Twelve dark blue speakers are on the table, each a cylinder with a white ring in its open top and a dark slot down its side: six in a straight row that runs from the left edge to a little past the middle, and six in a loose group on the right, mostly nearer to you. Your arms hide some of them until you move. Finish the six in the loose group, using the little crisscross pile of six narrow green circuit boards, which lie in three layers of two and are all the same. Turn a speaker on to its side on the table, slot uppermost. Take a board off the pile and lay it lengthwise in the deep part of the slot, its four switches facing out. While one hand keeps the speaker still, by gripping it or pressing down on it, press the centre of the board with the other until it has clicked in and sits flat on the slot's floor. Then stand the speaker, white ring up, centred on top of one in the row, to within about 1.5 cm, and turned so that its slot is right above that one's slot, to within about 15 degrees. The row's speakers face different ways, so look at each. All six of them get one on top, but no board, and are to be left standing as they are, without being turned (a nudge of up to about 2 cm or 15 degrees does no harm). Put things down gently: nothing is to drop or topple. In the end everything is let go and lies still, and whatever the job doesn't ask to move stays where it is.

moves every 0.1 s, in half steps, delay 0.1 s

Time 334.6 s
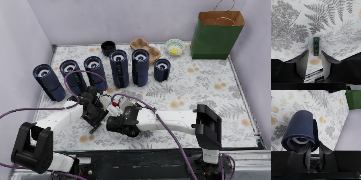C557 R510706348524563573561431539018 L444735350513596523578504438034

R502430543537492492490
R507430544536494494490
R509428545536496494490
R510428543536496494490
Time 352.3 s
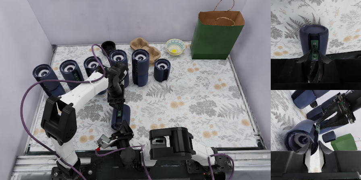C557 R477719346467497594549414515018 L475718362510599511600491498016

L500494500
L500494500
L501494503
L502494504
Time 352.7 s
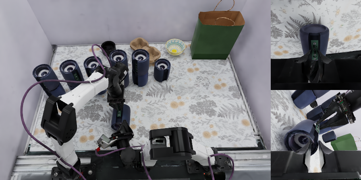C557 R477719346467497594549414515018 L474718361509599510600491498016

L502498504
L501504505500502500490
L501510503497502501490
L501516503496502502490
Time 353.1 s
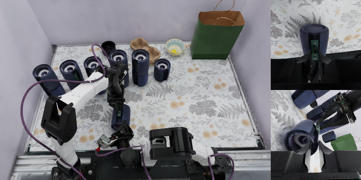C557 R477719346467497594549414515018 L475718362509599510600491498016

L501516503
L501514503496500502490
L501508503
L501504503
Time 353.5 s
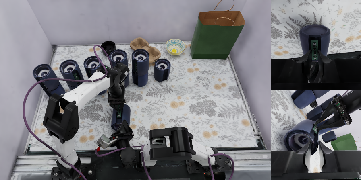C557 R477719346467497594549414515018 L474720361508599507600493498016

hold
hold
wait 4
L500500500500500500514
L500500500500500500506
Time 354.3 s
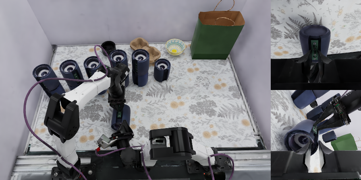C557 R477719346467497594550415515018 L475721362507600506600493498016

L500500500500500500505
hold
hold
hold
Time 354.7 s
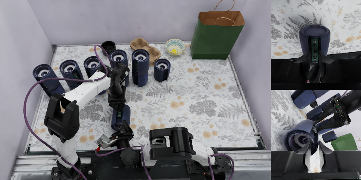C557 R477719346467497594550415515018 L475721362508600506600492498020

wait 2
L499490502504500498500
L501478503508500495500
L501470503510500494500
L501462503513500494500
L501462503511500493500
L501462503511500493500
L502464501511500493500
L502472501510500494500
